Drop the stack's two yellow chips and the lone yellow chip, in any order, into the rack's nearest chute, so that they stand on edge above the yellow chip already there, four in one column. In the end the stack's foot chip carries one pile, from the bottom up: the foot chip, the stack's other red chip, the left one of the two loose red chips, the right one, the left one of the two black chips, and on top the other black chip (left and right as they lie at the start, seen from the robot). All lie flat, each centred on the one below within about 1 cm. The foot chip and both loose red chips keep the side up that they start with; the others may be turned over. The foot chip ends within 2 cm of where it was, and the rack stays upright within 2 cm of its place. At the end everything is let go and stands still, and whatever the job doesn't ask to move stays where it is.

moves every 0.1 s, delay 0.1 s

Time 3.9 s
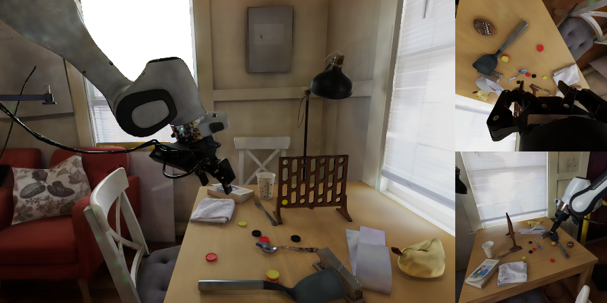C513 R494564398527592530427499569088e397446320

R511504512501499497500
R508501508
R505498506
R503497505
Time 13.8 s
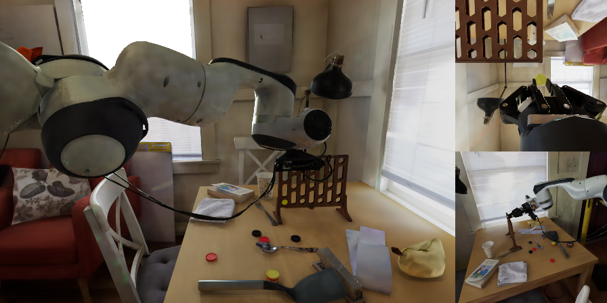C513 R547543460497529596400501496031e449505335

R521503490
R519500489
R517501490
R516502490
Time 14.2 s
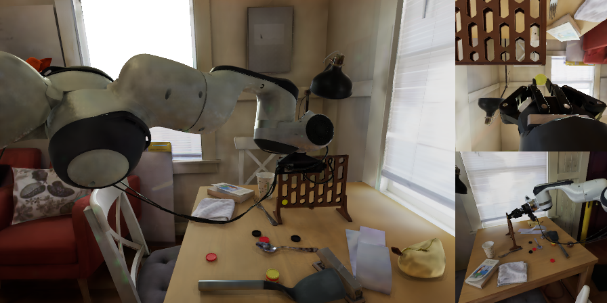C513 R548543460497528596400501496031e449509336

R515503490
R517500490
R518493490502503499490
R519485491502503498490
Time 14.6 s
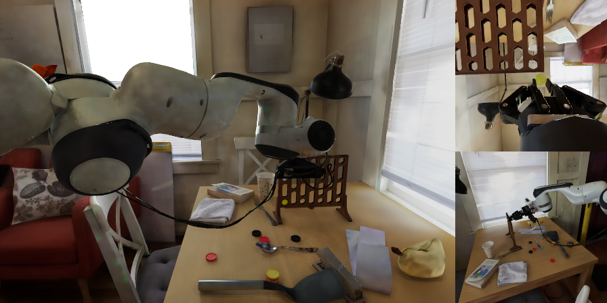C513 R548549460494529596400497495031e449512337

R517481492502503497490
R512483494501502497490e500498499
R506487497
R502493500
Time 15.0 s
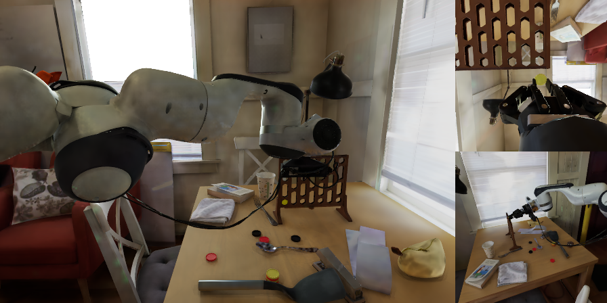C513 R552545457498528596400500498031e450514337

R499498501
R498500501
R498501500
hold
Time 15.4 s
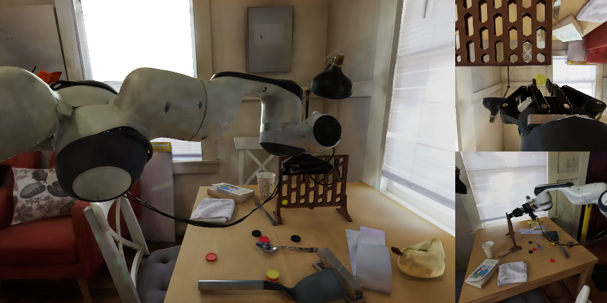C513 R552544458498528596400500498031e449514338

hold
hold
hold
hold
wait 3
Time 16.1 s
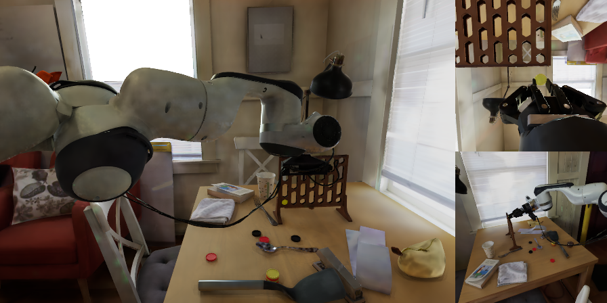C513 R552544458498528596400500498031e449514338

hold
hold
hold
hold
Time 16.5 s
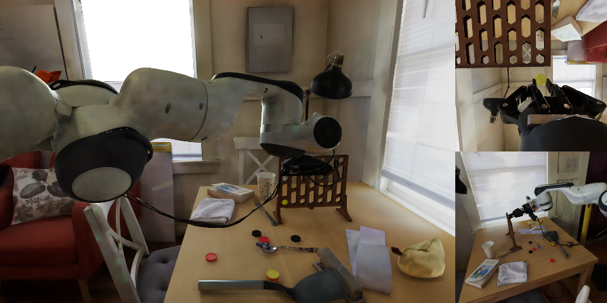C513 R552544458497528596400499497031e450514337

hold
R500503500
R500507500
R500511500
R501513499
R502512499
R503511500
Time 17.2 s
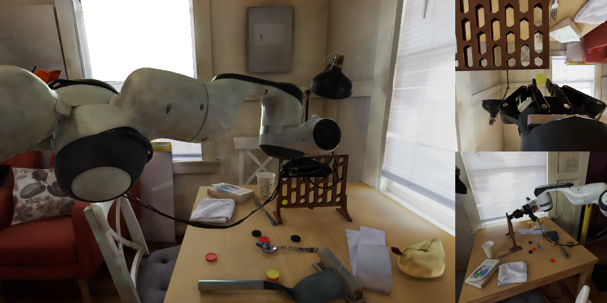C513 R551547457496528596400499497031e450514337

R504509501
R504508502
R504508503
R504508504
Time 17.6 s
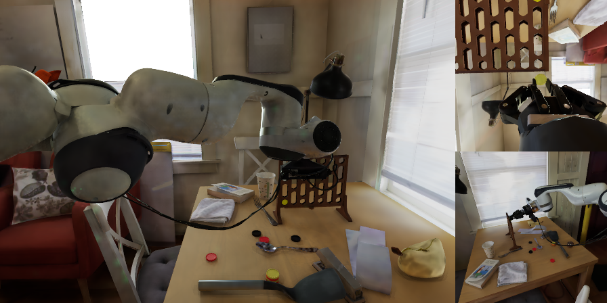C513 R551548457496529596400499497031e450514337

R504508504502501498490
R505508505503501498490
R505507504506501498490
R505506504508501499490
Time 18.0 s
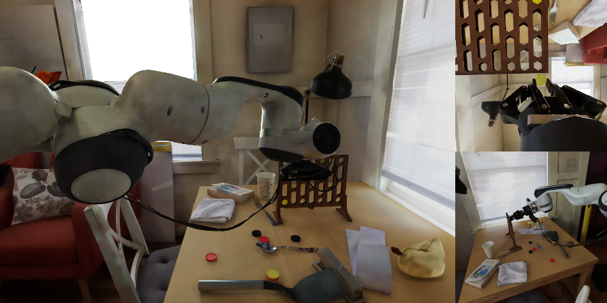C513 R550549458496528596400499496031e450514337

R506504502511502499490
R508504499513502499490
R508504498514502499490
R508504497514502500490
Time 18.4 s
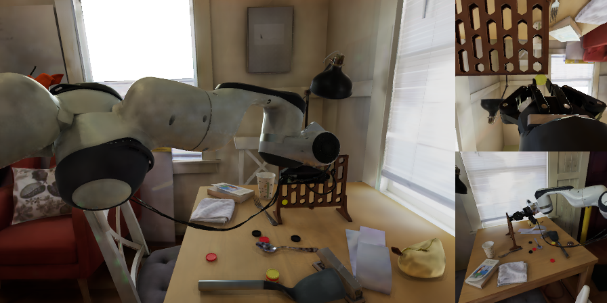C513 R550549458496521598400500496031e450517336

R507503497514502500490
R506503497514502500490
R505503497514501500490
R504503496514501500490
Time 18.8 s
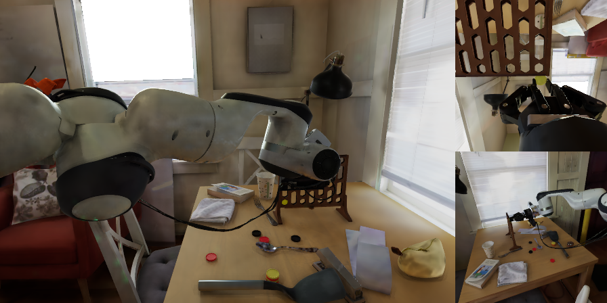C513 R551550458497512599400500497031e451519335

R504502496513501500490
R504503495513501500490
R504503496510500500490
R504503496508500500490
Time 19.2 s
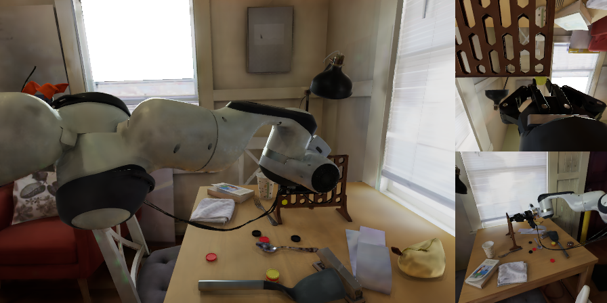C513 R551550458497504600400500497031e452521334

R505503496506501500490
R505503497506501500490
R505503497505501500490
R506503497504501500490
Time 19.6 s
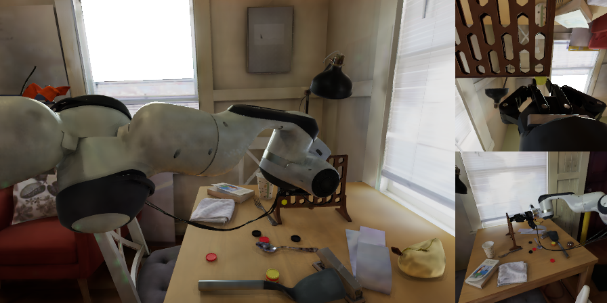C513 R550550457496501600400499496031e451523334

R506502497503501499490
R506500498
R506496499
R505496499
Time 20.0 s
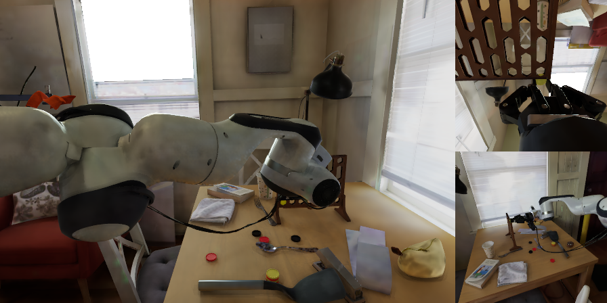C513 R551551457496498600400499496031e451526335

R504496499e500497500
R502497499
R502498499
hold
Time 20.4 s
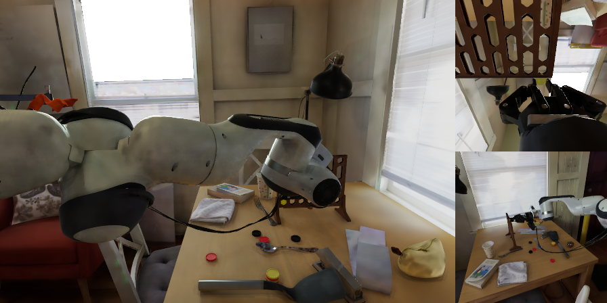C513 R552550457497497600400501497031e450527336

Re501495497
Re501495497
Re501495497
Re502495497
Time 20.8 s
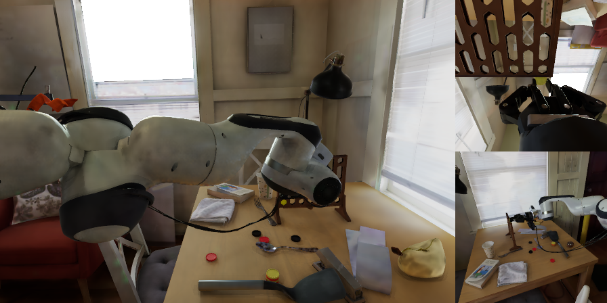C513 R552550457497498600400501497031e450527336

R501501498499501501514e502495495
R501501498499501501513e502495495
R501501499499501501513
hold
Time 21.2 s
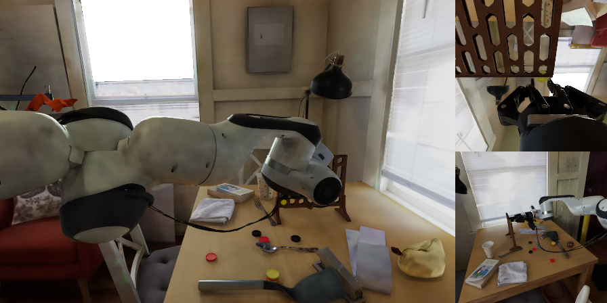C513 R552550456498498600400500498044e451527336

R498501501
R497500501
R498499500
R499497500
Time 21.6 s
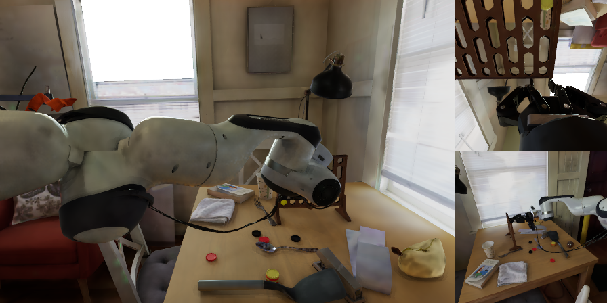C513 R552551457498498600400499498044e451527336

R499496499
R500497500
Re500500500
R498497492
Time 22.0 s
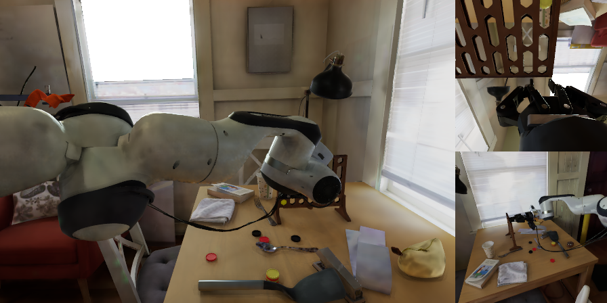C513 R552550457498499600400499498044e452524334

R496494483
R491492467499500499500
R487489454498499499500
R480494440489499499500
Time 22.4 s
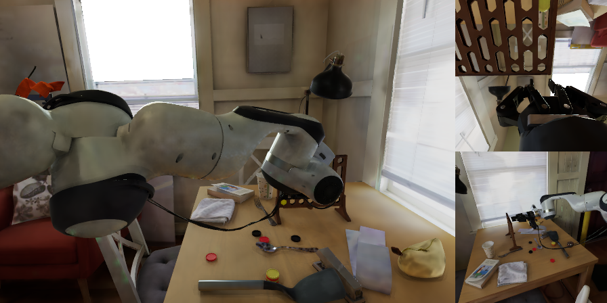C513 R552549450498500600400499498044e454517325

R474500431479499499500
R468507429470499499500
R458518432463497500500
R454528438459497502500
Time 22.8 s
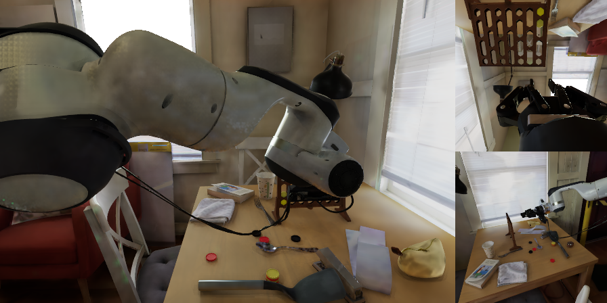C513 R550548429499519598400501499044e453498310

R459527440458498502500
R465523443459500501500
R470519446459500500500
R473518452460500499500
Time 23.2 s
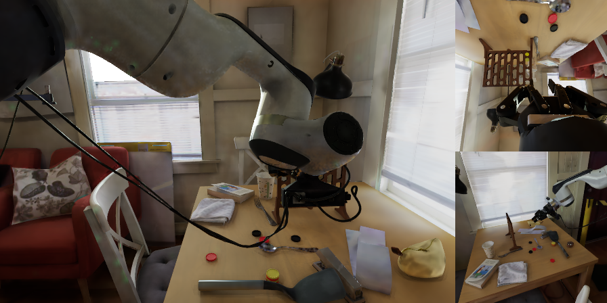C513 R540560408497557582400499497044e444478306

R475518459461500499500
R477520466462500498500
R479523471463500498500
R482528475463499498500
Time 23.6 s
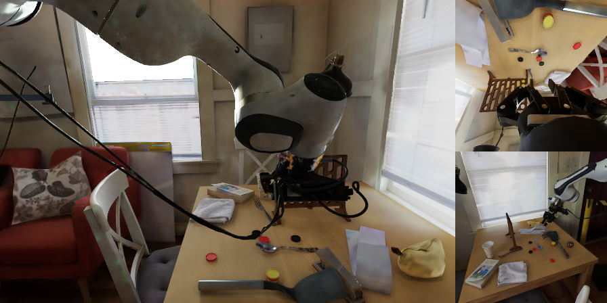C513 R534569391497584554400498497044e436468311

R484532479463499498500
R486538484465499498500
R487542489466499498500
R490544496472499499505
